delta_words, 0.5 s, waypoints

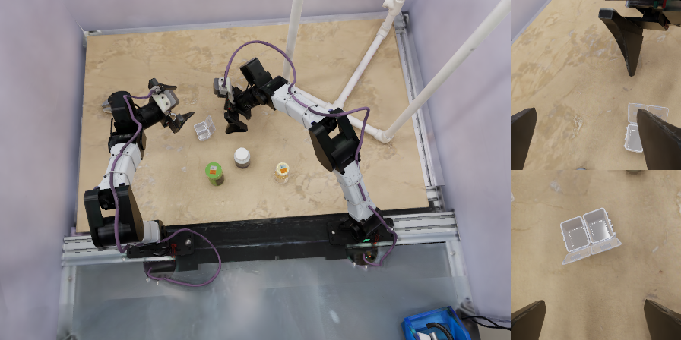R -97 1150 494, -81 55 -17, -10 16 98, 82. L -218 1038 502, 75 24 62, 57 23 -79, 86. Camera 1215, -1 96 27, 100 1 0

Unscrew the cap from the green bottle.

R left 4 up 67 near 40 cw 24 tipright 7 open 1 L left 3 up 9 away 1 ccw 1 open 1
